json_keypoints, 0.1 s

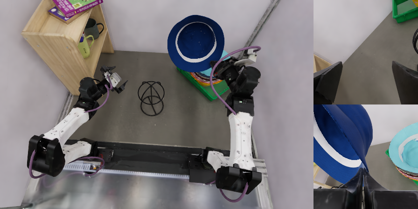R 358 -263 396, 95 30 -3, 23 -80 -55, 0. L 359 175 268, 80 -60 -2, -53 -68 -51, 86. Camera -164 -47 958, 47 3 -88, 7 -100 0
{"right": {"points": [243.2, -298.6, 399.4, 355.3, -254.7, 401.2, 360.0, -270.6, 390.1]}, "left": {"points": [263.6, 246.9, 270.0, 331.5, 138.6, 240.4, 387.2, 210.6, 294.8]}}

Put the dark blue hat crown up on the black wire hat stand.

{"right": {"points": [236.2, -290.4, 412.2, 341.8, -242.1, 444.0, 349.5, -260.0, 439.4]}, "left": {"points": [286.0, 247.1, 313.9, 340.9, 131.9, 283.7, 384.6, 179.5, 367.8]}}
